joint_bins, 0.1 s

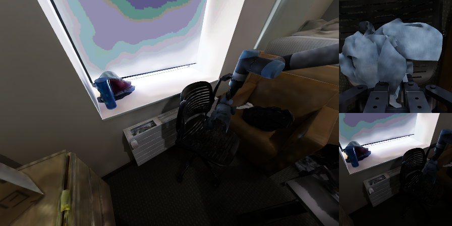R joints -162 -49 77 -118 -90 -12, 649 349 79, 0 0 -100, 49 -87 0, 9. Camera 119 874 488, 74 -15 -65, -18 -98 2

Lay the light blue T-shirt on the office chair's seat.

130 133 129 123 128 130 0
